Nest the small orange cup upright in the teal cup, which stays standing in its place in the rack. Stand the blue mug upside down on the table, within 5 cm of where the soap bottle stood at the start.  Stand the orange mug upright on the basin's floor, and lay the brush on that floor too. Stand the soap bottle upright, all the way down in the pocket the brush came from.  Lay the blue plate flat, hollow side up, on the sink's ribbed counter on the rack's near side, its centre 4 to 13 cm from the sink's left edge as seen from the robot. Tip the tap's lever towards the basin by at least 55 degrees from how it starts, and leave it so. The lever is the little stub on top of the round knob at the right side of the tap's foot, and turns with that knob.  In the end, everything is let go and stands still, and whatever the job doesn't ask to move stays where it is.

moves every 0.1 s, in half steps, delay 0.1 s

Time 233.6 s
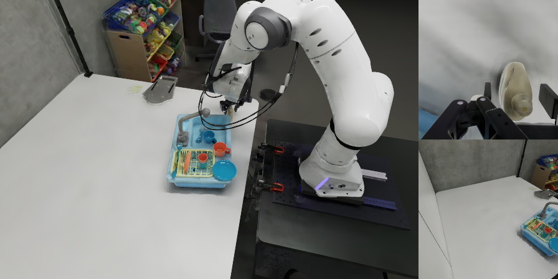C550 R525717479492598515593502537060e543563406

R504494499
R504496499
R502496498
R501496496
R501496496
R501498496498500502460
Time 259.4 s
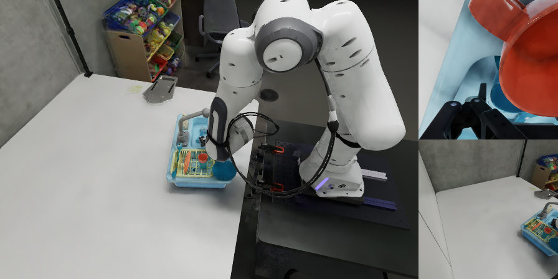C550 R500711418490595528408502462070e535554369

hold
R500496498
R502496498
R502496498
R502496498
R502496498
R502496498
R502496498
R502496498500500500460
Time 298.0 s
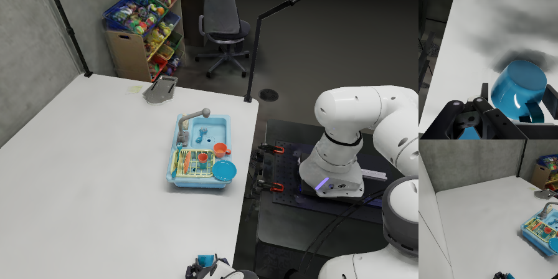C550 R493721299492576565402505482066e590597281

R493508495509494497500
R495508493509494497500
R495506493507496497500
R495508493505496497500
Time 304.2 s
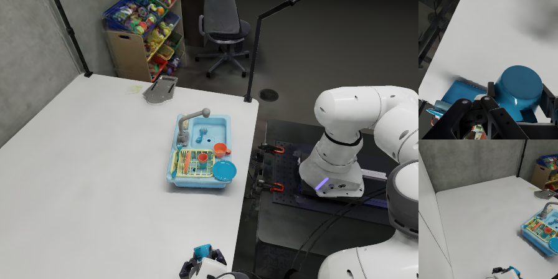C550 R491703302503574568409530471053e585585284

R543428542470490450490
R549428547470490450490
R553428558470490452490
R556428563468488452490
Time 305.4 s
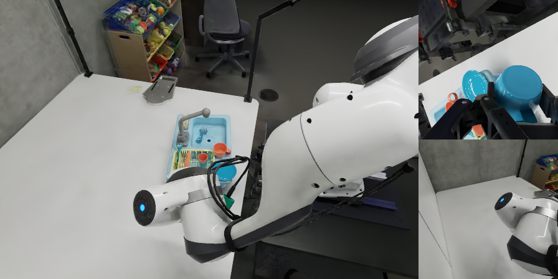C550 R502675334544579542448561440053e568549309

R556450575474492477490
R556452575474492477490
R546466551480496484490e505448574
R544466552480496486490e505448576
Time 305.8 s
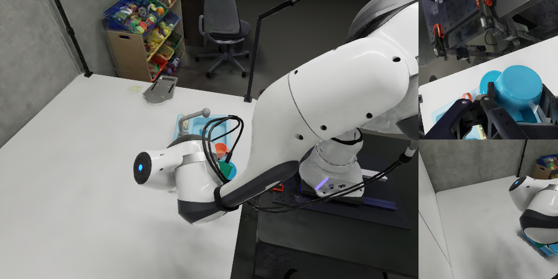C550 R507668348553577535459559431053e567542319

R545464557478496486490
R549460566475496481490
R542468548480498486490
R542468552480498488490
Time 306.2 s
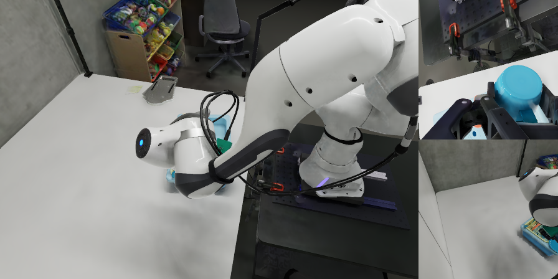C550 R510664356558576531465557425053e566538326

R542468558478496488490
R547466569476496486490
R540474550482498489490
R539474554479498490490e512468569
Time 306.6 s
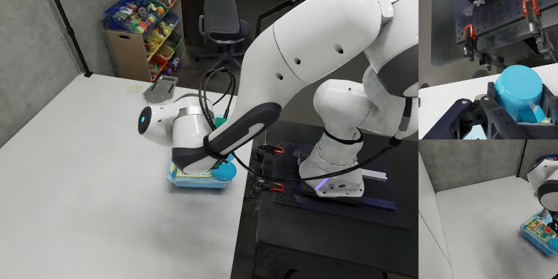C550 R514658368563574525471552419053e565535333

R539474556479496490490e514470571
R543470568477496490490
R536478547481498493490
R536480549479500492490
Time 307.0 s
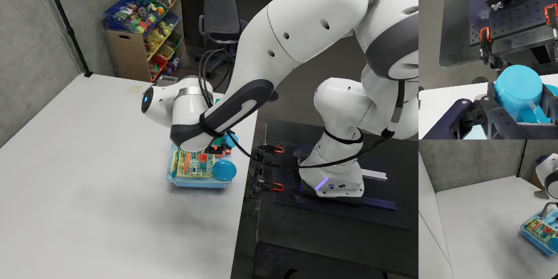C550 R517654378567572520476546415053e564533340

R537480553479498492490
R541478568477496492490
R534482551483498495490
R533482553483498495490
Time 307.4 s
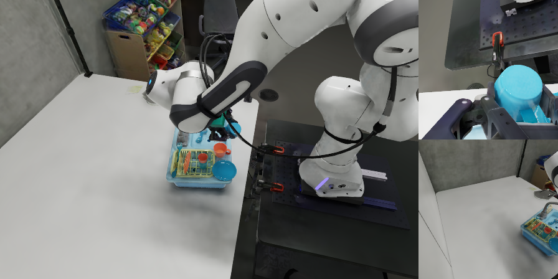C550 R520652387569570515479540411053e563532344

R533482557483498495490
R533482569481498495490
R525486551484500497490e507490542
R524486557484500497490e505490541
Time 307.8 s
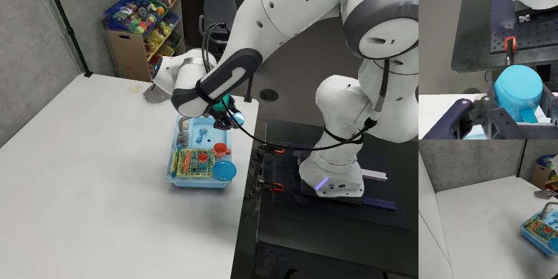C550 R525649399572569510481532407053e562531349

R524486561484498499490
R524486569482498499490
R518488548486498500490
R517492552486498500490
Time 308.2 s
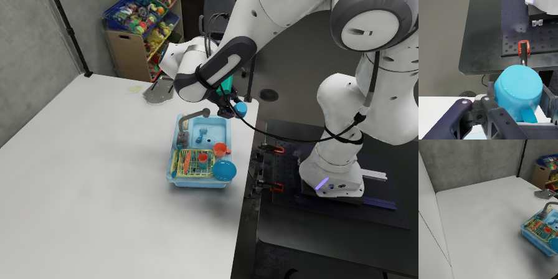C550 R528648410572569504482525405053e561531354

R516494560488498500490
R517498574486496500490
R514500557492498499490
R511506565492498499490
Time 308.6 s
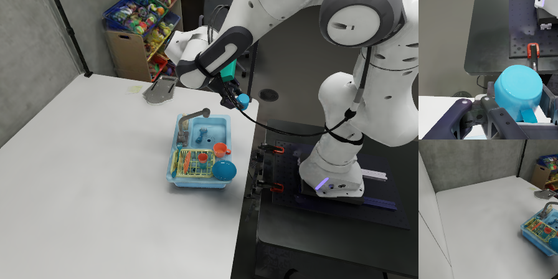C550 R531646419572570499482517403053e559532358

R508512568492496499490
R508516583490496498490e453530526
R503516563494498499490e462524522
R500524567496498499490
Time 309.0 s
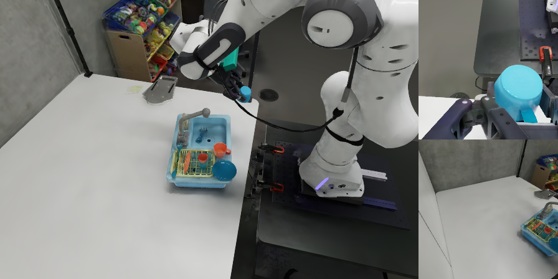C550 R534646430572569496483512402053e555534361

R498528571496496499490
R494534582496496501490
R491534563
R488542567
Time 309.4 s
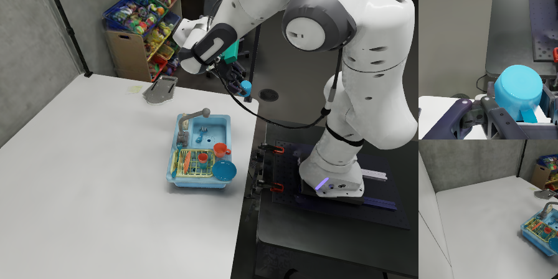C550 R536648441573568494484509402053e549538365

R484550568499498504490
R480556578497498504490
R483548562
R480556566
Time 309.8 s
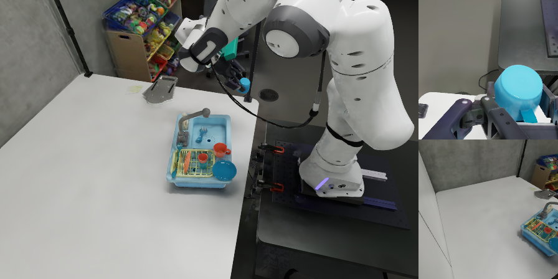C550 R536652451573568493484507402053e543544370

R474564566504498503490
R469572572506498503490e455564547
R474562556506498503490e465552538
R474568554
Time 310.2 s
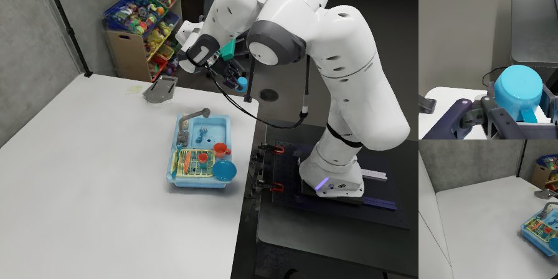C550 R534659460573568494484508402053e537552376

R474574554
R471584560502498502490
R476572546
R478580545
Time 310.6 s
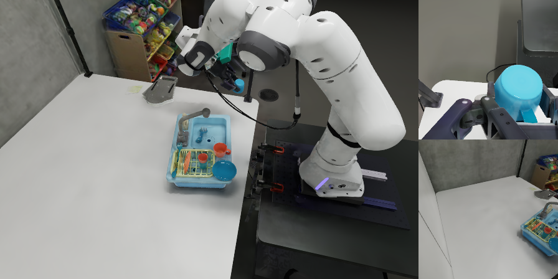C550 R533666467573568494484508402053e534558381

R477588541500498500490
R474598542
R478580535
R480586533500496502490
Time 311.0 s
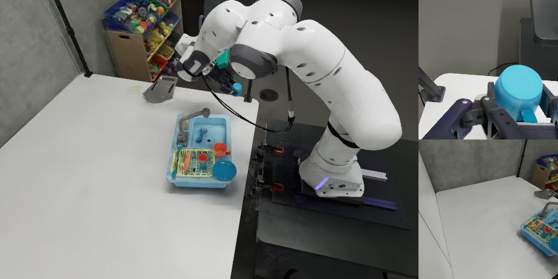C550 R531678473574566493485507401053e530569388

R478592531498496502490
R477604528
R480584523e493564539
R482590521498498502490e497570542
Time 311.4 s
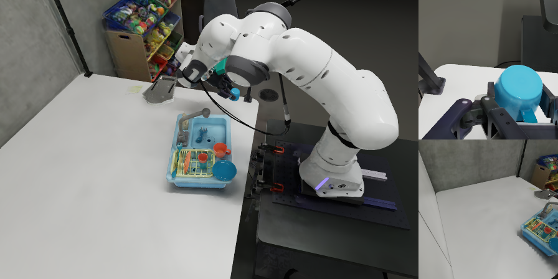C550 R531688476575566493486505401053e528578393

R482596519496498501490
R482602519494498499490
R487610514492496497490
R491610505491498496490
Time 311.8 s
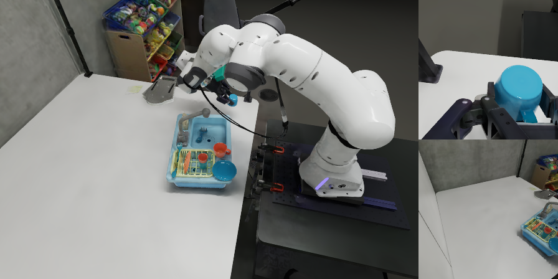C550 R529700479575566491487501401053e529588399

R492594499492498497490
R491582496494498497490
R489568494
R487558492
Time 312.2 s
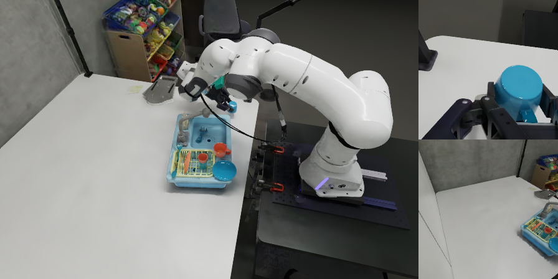C550 R530712480576564490489498401053e529598404

R490546490
R492540488
R494536487498504500490
R495534485e508528512
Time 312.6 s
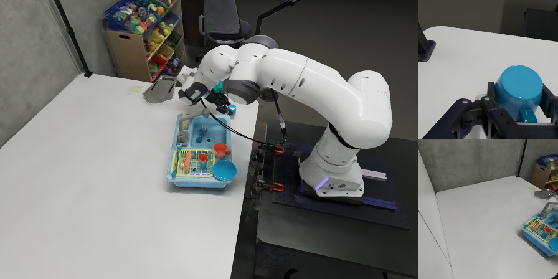C550 R530716480577564490490498401053e530603405

R495536483
R497536483
R499532486500502498490
R498528487
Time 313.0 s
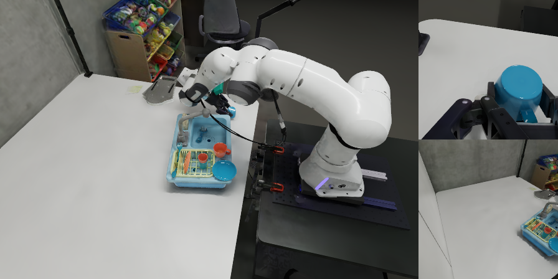C550 R530719479576564488489495401053e531605406

R498522487
R498516489
R498514489
R498512489
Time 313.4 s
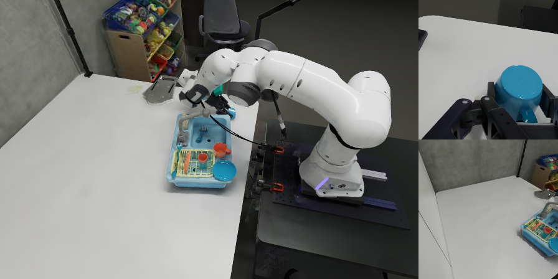C550 R529721479576564488489495401053e531607407

R498512489
R500512490
R501508494
R500504498
